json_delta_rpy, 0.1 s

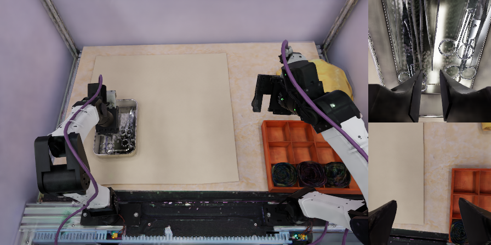R 270 -199 284, 71 14 -69, 4 -99 -15, 89. L 293 331 50, 32 1 -95, 7 -100 1, 23. Camera -162 27 960, 48 3 -88, 1 -100 -3

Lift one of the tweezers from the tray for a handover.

{}
